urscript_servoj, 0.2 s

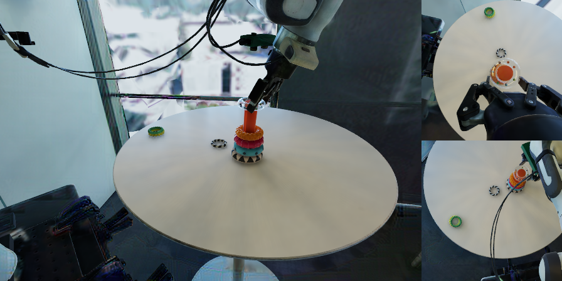R joints -6 39 -8 -77 28 102 56, 686 -34 181, -11 42 -90, 97 24 0, 81. Camera 190 -439 394, 55 70 -46, 78 -63 -2
servoj([-0.0995, 0.6819, -0.1334, -1.3356, 0.4965, 1.7744, 0.9695])
rq_move(23)

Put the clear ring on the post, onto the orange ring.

servoj([-0.0989, 0.7396, -0.1255, -1.3423, 0.5138, 1.8383, 0.9443])
rq_move(95)
